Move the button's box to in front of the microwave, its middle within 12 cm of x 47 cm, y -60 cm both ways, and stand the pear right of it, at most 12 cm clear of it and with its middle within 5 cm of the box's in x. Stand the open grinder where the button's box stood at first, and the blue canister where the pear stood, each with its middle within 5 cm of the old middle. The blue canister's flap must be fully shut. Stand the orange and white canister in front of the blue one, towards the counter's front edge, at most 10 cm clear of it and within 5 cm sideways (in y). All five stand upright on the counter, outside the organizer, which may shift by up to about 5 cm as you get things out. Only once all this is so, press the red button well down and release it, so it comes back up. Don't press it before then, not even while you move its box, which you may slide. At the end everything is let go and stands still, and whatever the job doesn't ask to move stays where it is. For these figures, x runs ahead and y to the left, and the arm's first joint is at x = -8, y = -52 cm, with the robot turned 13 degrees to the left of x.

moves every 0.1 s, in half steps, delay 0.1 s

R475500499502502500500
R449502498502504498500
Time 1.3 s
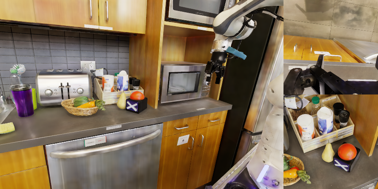C517 R598543451486598483418479447087e639445351

R422502495504508497500
R402504497504510497500
R395506496504512497500
R396508498504514497500
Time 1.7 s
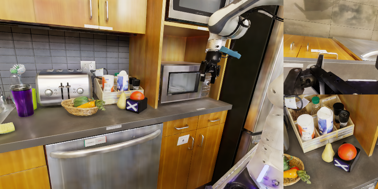C517 R588542450487598484417481448087e638445352

R398508499504514497500
R398504501504514497500
R396502502504514499500
R395500504504514499500
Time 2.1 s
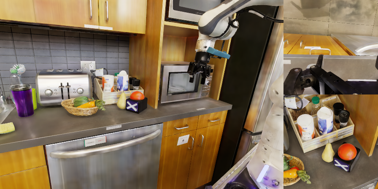C517 R574544448489598487414484452087e635444355

R395500504504514499500
R395500504504514497500
R393500504504514497500
R393502504504514497500
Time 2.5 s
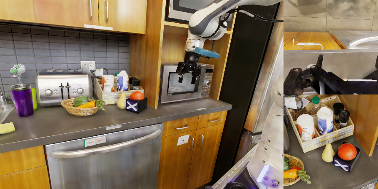C517 R560544447490599490411486456087e631443359

R391502505504514497500
R391502505502514498500
R391502505502514500500
R389502507502514500500
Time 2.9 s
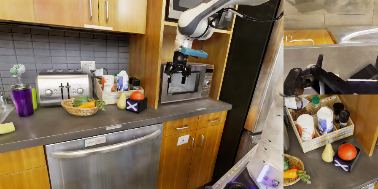C517 R546545446492599492409489460087e625443363

R390504511502514500500
R389504513502514498500
R390506519502514498500
R390506523504512497500
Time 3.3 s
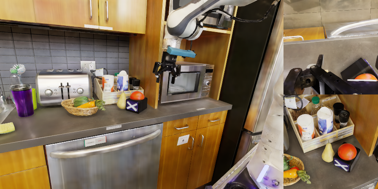C517 R532545446492600494407490465087e618443369

R392508531506512497500
R395508537505512495500
R396510540505514495500
R397510544505514495500
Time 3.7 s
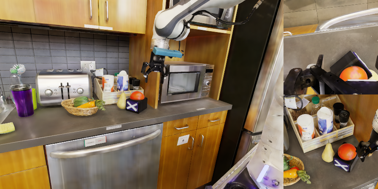C517 R517546448493600496405492470087e609445376

R397510548505514493500
R400510552505512493500
R402510553505512493500
R407510555502512491500
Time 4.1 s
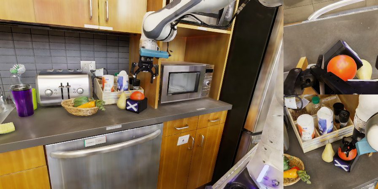C517 R503547454493600499403493475087e599449384

R409510554502512491500
R409510554502514491500
R407510557504514491500
R411510556504512491500
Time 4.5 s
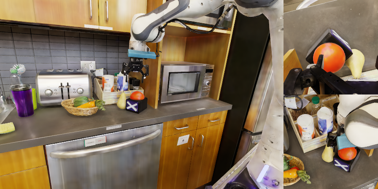C517 R491549461495600501402495480087e589456392

R433508543502510491500
R445514543502508491500
R459518542503508493500
R466520543503508493500
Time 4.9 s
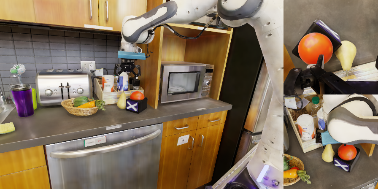C517 R481551466497600502401497484087e580463398

R472518536503506493500
R479518530501504494500
R486516525501504494500
R492514522501504494500
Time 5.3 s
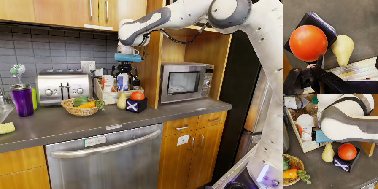C517 R477555470497600502401498485087e576469401

R496514519501504494500
R497512517503502495500
R499512516503502495500
R501510514
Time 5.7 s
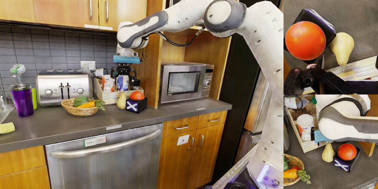C517 R475557473498600502401498486087e574472403

R501506514
R500502512
R500500510
R500498508
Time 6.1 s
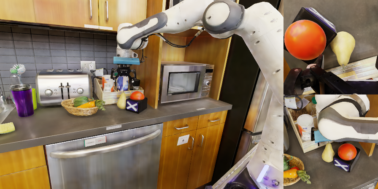C517 R475558473498600502401498486087e573473403

R502498508
R501498504
hold
hold
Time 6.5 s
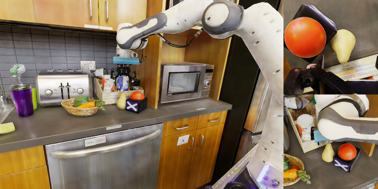C517 R475558474499600504401499486087e573473403

hold
hold
hold
hold
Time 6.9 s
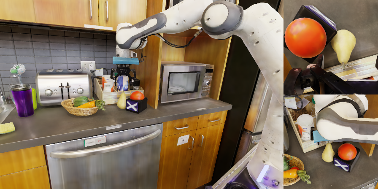C517 R475558474500600504401500487087e573474403

hold
hold
R498518511498500500463
R498534521498500500463
R495556529498500500465
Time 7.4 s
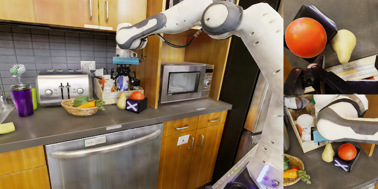C517 R475559475500600504401500487080e572474404

R492570534498500500474
R489572529500498502483
R486566525501498504492
R485550519501496506500
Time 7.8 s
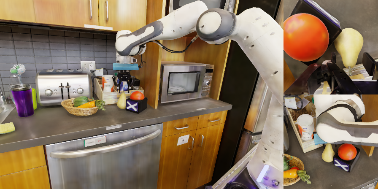C517 R476568478502600502401503488049e570479406

R487536515501496506500
R488522512502496508500
R490514512502496508500
R492506510501496506500
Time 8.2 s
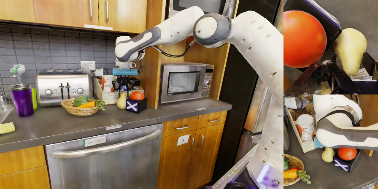C517 R476574478503600502401503489049e568482407

R494504509501496506500
R493502507501496506500
R493502507501496506500
R493502507501496506460
R493502507501496506460
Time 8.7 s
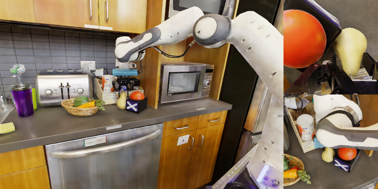C517 R475575479502600502401502489048e568482407

R495502507501496506460
R498504502501498504462
R500504500498498502465
R501504496498498502465
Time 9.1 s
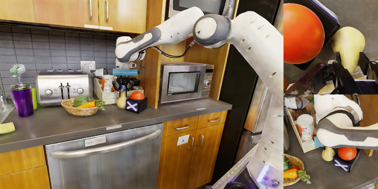C517 R475574480500600504401501487035e568482408

R501504494498500500465
R501504494
R500502492
R500502492
R500502492
R497486493
R493470493
R489450494
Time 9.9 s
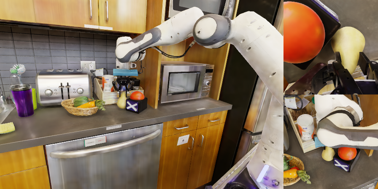C517 R474575481500600504401500487035e569482408

R485430497
R486420501
R488418502
R494436501
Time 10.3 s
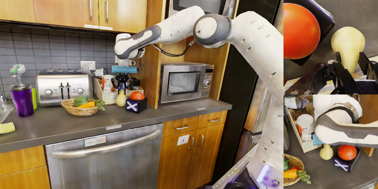C517 R472569480498600503401499487035e569482408

R498454498
R500470498
R502476498
R502476498
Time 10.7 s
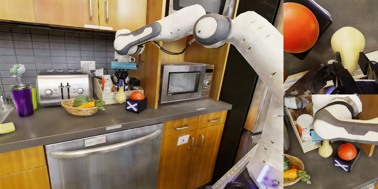C517 R471565480498600503401499487035e568482407

R502476498
R500478500
R500486502
R501496504
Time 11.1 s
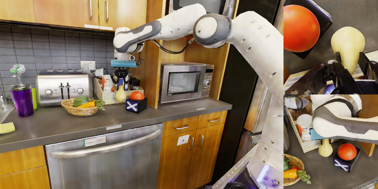C517 R471562480499600503401500486035e568482407

R501504504
R501508504
R498508502
R498506502
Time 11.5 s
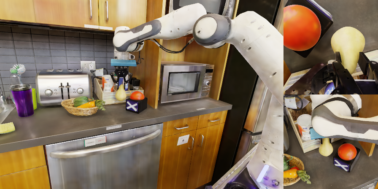C517 R472562480500600503401501487035e568482407

hold
hold
hold
hold
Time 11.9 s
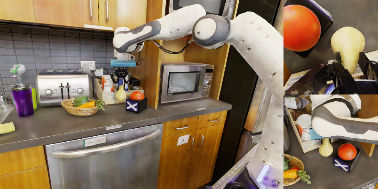C517 R472563480500600503401501487035e568483407

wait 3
R500476492
R501452482
R507432464
R520418447
R537424430
R553438416
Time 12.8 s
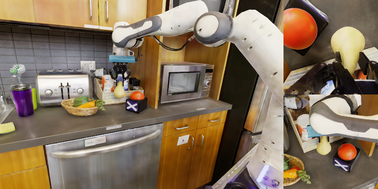C517 R470555477498600504401499487035e569480405

R571462405
R580478399
R592490405
R599496410
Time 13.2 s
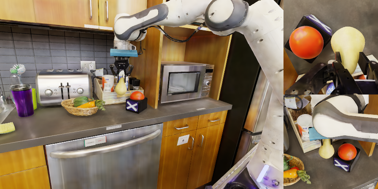C517 R475548467500600503401500488035e574469399

R611498422
R617498433
R624498447
R629498459
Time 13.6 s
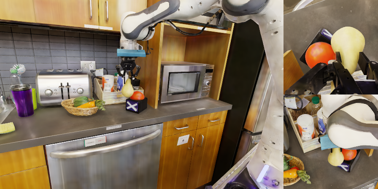C517 R486548459501600502401502488035e583459392

R628498467
R627500469503494504490
R623502474503492504490
R622504476501492506490
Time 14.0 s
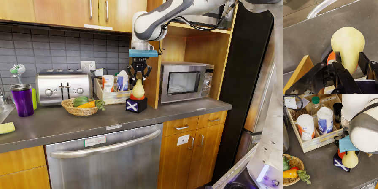C517 R501548457502600502400502490035e594452387

R619506485501492506490
R617510492503492506490
R614514500503492504490
R609516505503492504490
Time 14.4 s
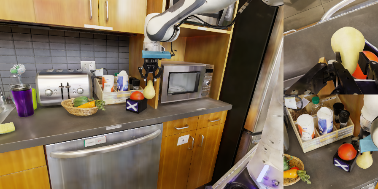C517 R516549457501600502400502490035e602447382

R604520510503492504490
R601522515503492504490
R597524518503492504490
R596524520503492504490
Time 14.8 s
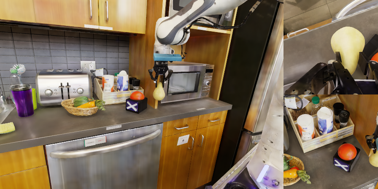C517 R530552462502600502400502491035e608446380

R594526523503492506490
R592526523503490506490
R590526521505490503490
R588526522505490503490
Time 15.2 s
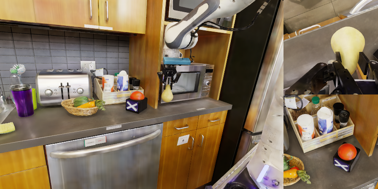C517 R543556468501600501400501491035e611445380

R586526524505492503490
R587524526505492503490
R587522530505490503490
R586520532503490504490
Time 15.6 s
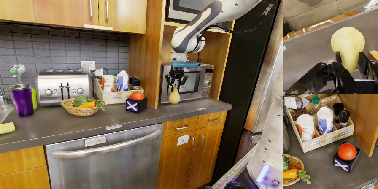C517 R556560474501600502400501491035e613445381

R584516535503490504490
R581516537503492504490
R577516542502492502490
R574516545502492502490
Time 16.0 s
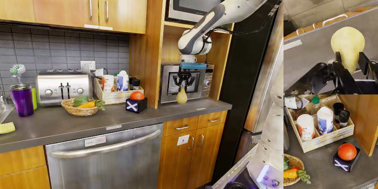C517 R569562481500600502400500491035e615445382

R573516549502490502490
R569514554504490501490
R569512560504490501490
R569510562502492502490
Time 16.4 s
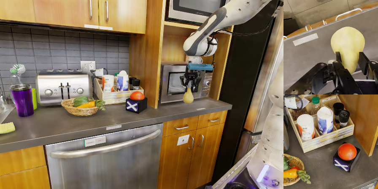C517 R581563487500600502400500491035e616446385

R569510564502492502490
R569510564502492500490
R548510546502490500490
R538520539502490500490
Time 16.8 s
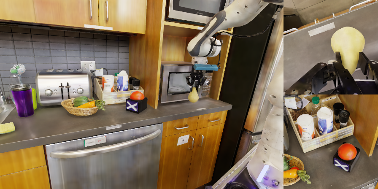C517 R592564496499600503400500491035e615447389

R531528533500490500490
R531532533500492500490
R524526528502492500490
R517528523502492500490
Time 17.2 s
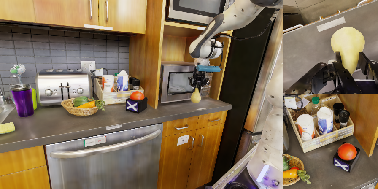C517 R597567500500600502400500491035e614448393

R509528517504492499490
R505528513502492500490
R504528509502492502490
R504526509502492502490
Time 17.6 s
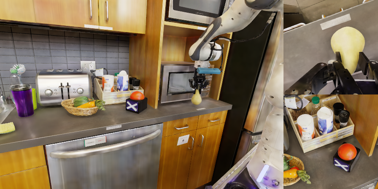C517 R599570502500600502400500491035e613450396

R503526507504492501490
R503522507504492501490
R501520504502492502490
R500518502502492502490
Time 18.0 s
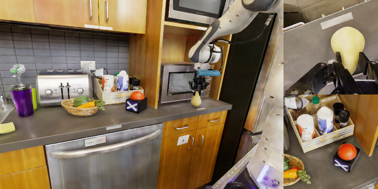C517 R599573503500600502400500491035e612451398

R500514502502492500490
R500510502504492499490
R500506502504492501490
R500506502502492502490
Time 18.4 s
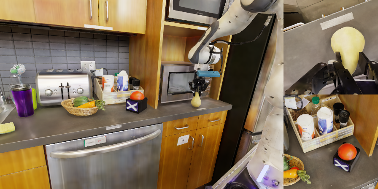C517 R600574503500600502400500491035e612451398

R500506500502492500490
R500506500502492500490
R500506500502492500490
R500506498502494500490
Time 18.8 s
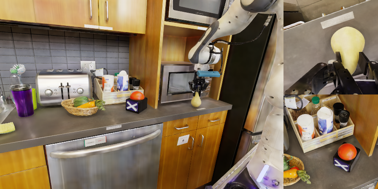C517 R600574503500600502401500489035e612451398

R499506496
R499506496
R499506496
R501506494
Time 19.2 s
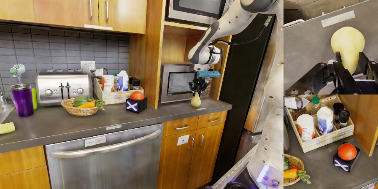C517 R599575503499600503401500487035e612451398

R501506494
R501506494500500500540
R501506494500500500540
R501506494500500500540
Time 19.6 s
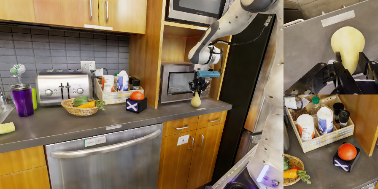C517 R599575504499600503401500487038e612451398

R501502494500500500540
R500496498500500500536
R500492500500500500528
R500490502500500500520
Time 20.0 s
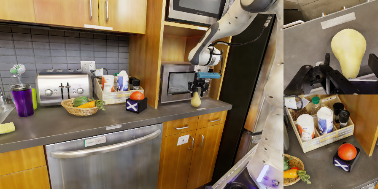C517 R600576503500600503401500487071e612451399

R500492502500500500511
R500492502
R500492502
R500492502
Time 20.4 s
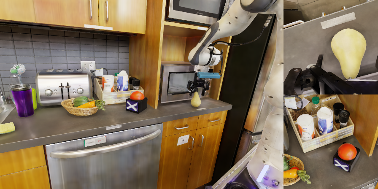C517 R599576503500600503401500487087e612451399

R500492500
R500496498
R502498498
hold
